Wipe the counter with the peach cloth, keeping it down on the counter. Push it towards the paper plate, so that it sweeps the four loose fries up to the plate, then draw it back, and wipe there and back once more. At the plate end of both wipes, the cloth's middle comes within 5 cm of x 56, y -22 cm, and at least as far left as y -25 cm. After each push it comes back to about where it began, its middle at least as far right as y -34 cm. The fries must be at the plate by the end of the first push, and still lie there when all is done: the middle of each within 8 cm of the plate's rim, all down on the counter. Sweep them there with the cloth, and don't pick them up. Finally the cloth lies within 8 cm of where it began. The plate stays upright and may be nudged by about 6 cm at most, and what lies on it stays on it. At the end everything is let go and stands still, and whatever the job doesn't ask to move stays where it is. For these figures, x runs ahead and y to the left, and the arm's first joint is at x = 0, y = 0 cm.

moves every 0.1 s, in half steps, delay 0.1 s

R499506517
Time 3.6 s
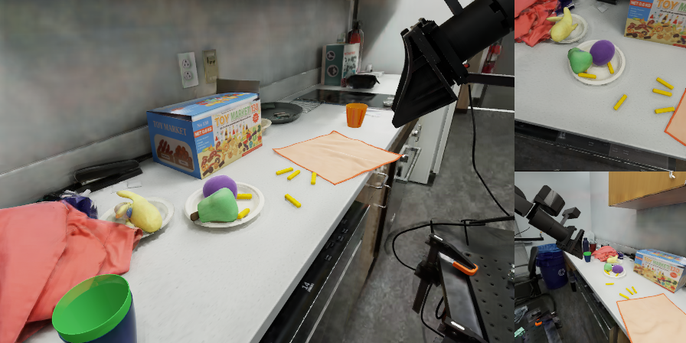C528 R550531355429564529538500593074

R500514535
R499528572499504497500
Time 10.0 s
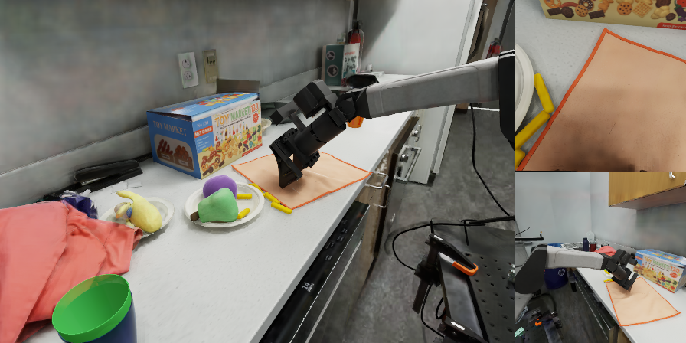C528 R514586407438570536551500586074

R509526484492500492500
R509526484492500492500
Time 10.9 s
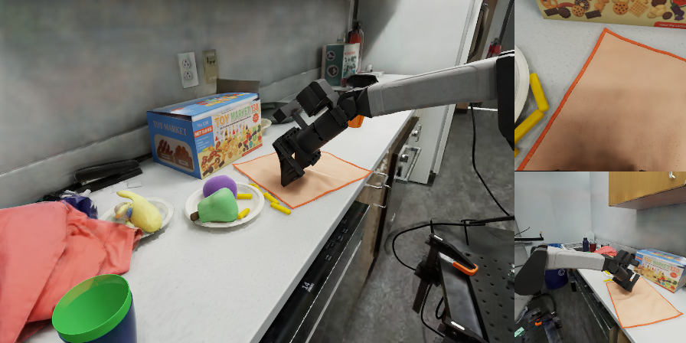C528 R517586411436569534549503587074

R649526604493502490500
R646526594494500489500
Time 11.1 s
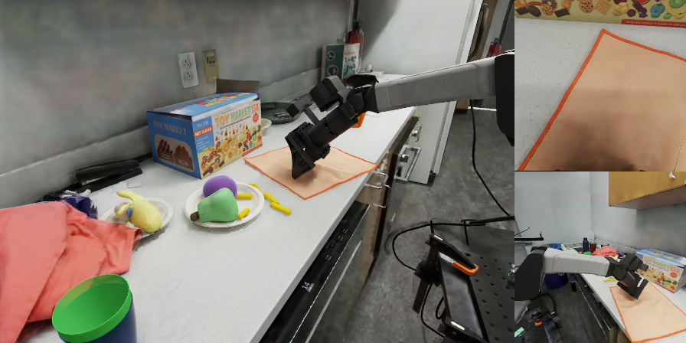C528 R525586421436569535551503586074

R630526578491496490500
R615526567491494490500
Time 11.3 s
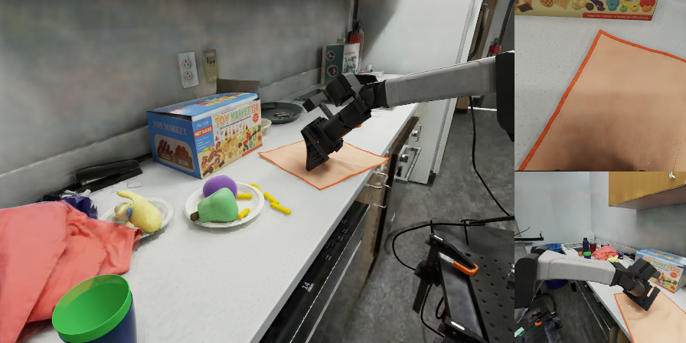C528 R536586430437569536552503585073

R589526551493494490500
R571526536493494490500
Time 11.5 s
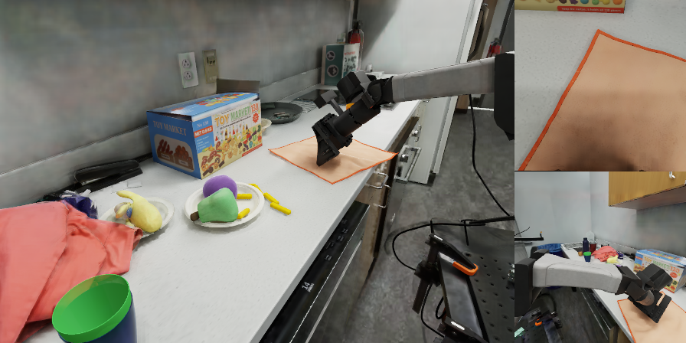C528 R544586436437569536552503585073

R538526504493496490500
R510526483493496490500
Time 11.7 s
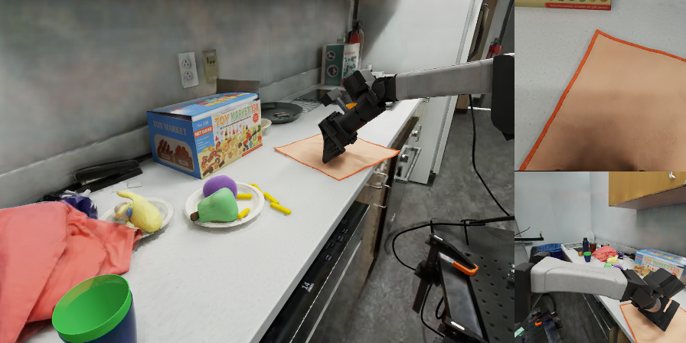C528 R547586439437569535551503586073

R481528454493498490500
R459526434495500491500
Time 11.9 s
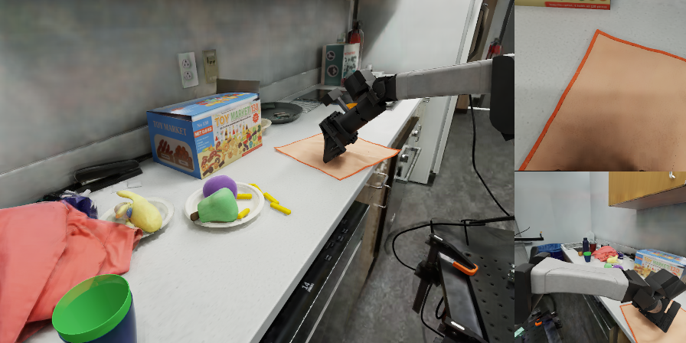C528 R547586439437570535551502586073

R429526405492500492500
R407526384491500491500
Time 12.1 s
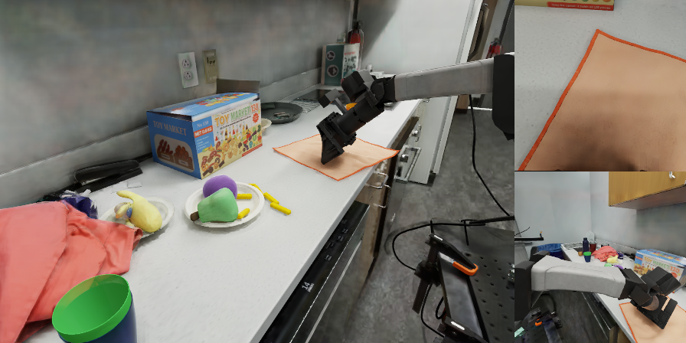C528 R544586436438569536551501586073

R403526380491500491500
R409526385491504491500
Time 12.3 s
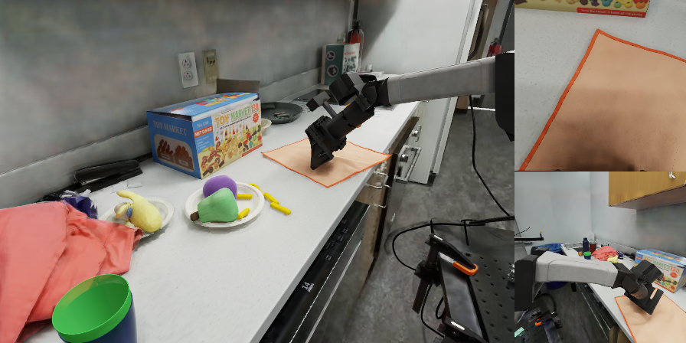C528 R534586428437569535549501587073

R427528399491506491500
R439526411492508492500
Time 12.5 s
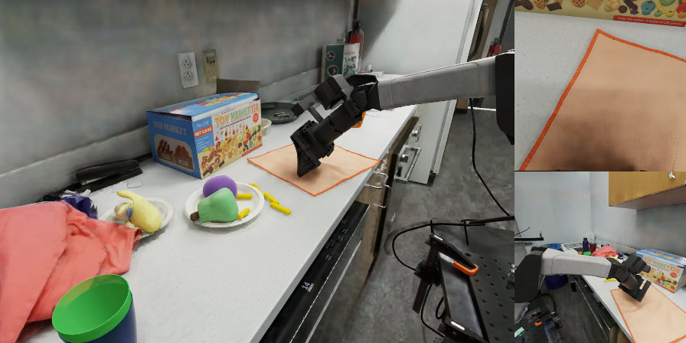C528 R524586419437570534548501588073

R460526432492508492500
R473526448492508492500
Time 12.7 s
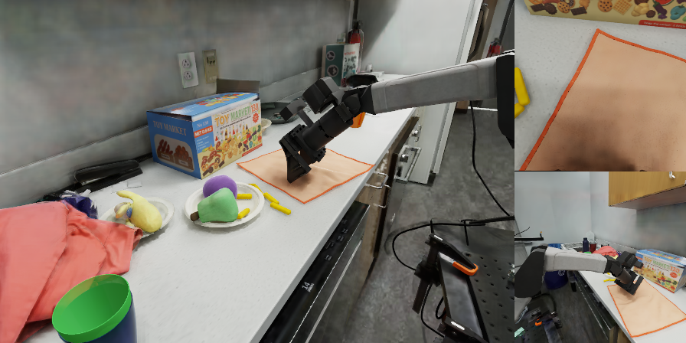C528 R518586412437570534549501587073

R506526483492506492500
R529526509492504492500
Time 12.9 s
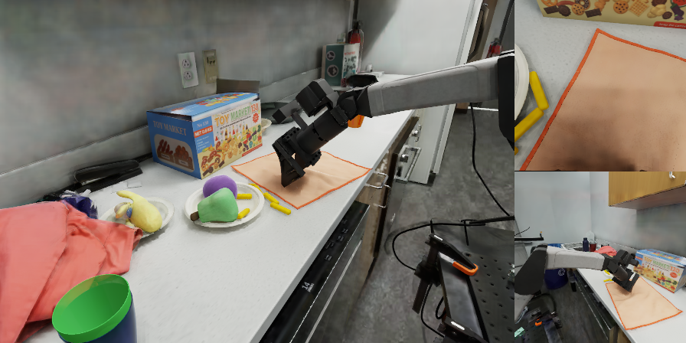C528 R515586408438570535550501587073

R558526537492502492500
R580524556492502492500
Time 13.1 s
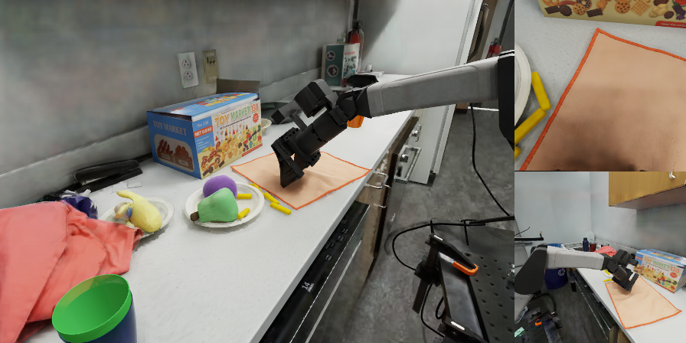C528 R515586408438570535550501587073

R610526582494502493500
R633526599495502491500
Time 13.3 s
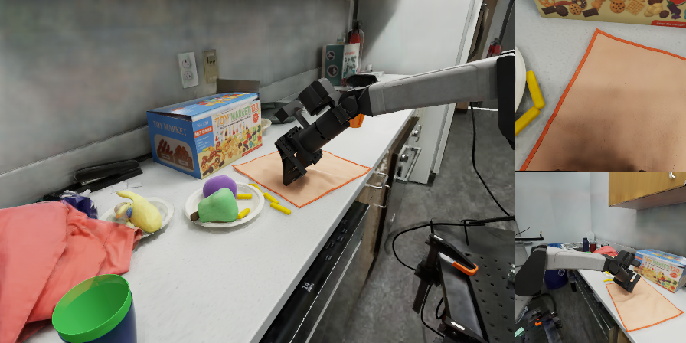C528 R518586412436570533549503587073

R641526600495502491500
R641526591493500490500
